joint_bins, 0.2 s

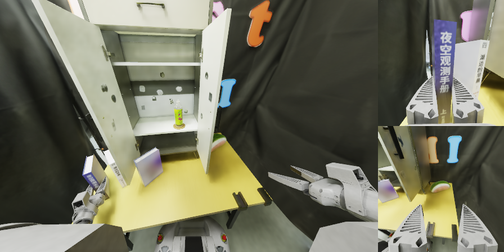R joints -124 -5 61 -150 28 -41 49, 194 -400 343, 84 22 -49, 25 -97 1, 119. L joints 100 13 -20 -75 -27 -30 -5, 286 584 133, 91 40 -12, 40 -92 1, 53. Base. Camera -115 24 765, 86 0 -51, 0 -100 0

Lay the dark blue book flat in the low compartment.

128 128 128 128 128 128 128 253 139 116 133 111 138 127 144 27 128 128 128
